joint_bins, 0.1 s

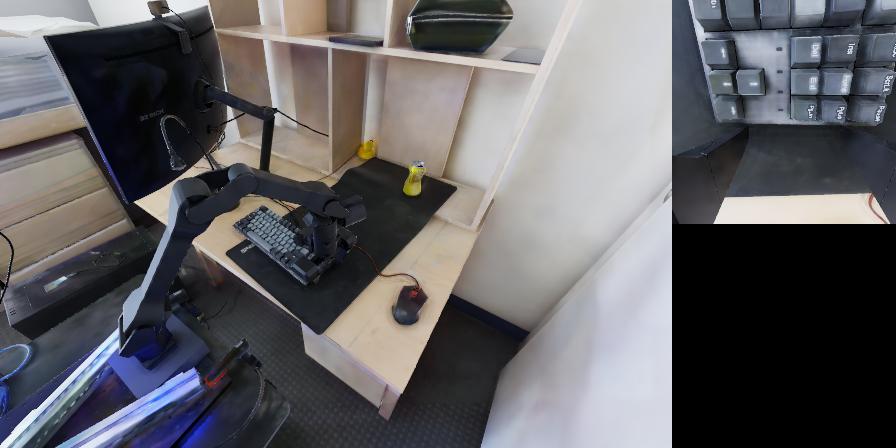R joints -24 127 94 -56 0 -106, 384 -173 29, 1 0 -100, 99 -14 1, 85. Camera -6 -467 618, 63 42 -65, 56 -83 0

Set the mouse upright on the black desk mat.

119 129 146 115 121 137 253
